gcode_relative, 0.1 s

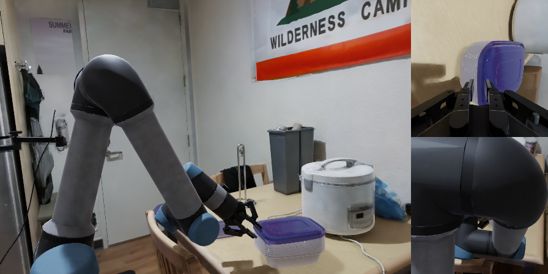R 527 99 112, 67 -22 -71, 67 -22 71, 20. Camera 19 -583 507, 46 88 -11, 88 -47 -6

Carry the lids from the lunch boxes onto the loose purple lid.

G91 G1 X1.1 Y0.5 Z-1.0 A0.0 B0.0 C0.0 S0.0
